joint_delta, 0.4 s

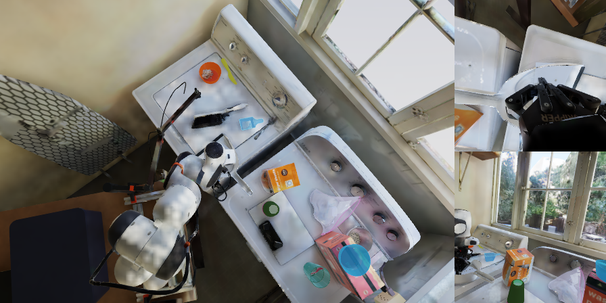R joints 10 6 34 -146 -9 149 12, 310 318 37, -2 -3 -100, -64 77 -1, 2. Camera 320 123 1345, 4 19 -98, 98 -20 1

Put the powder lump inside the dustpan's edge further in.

R498510498502497520504526
